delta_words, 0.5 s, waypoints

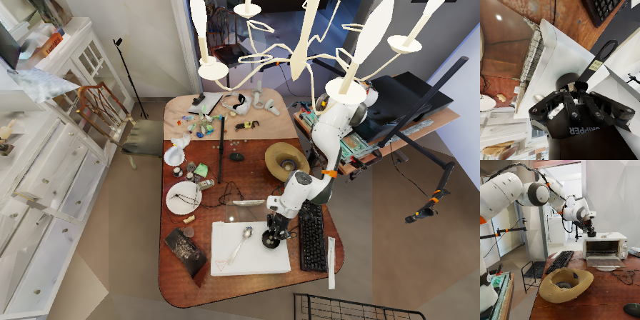R 148 958 207, -27 86 -43, 54 -23 -81, 18. Camera 1195, 0 84 55, 100 0 0

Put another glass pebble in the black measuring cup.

R left 4 up 3 near 6 ccw 1 tipleft 1 close 18
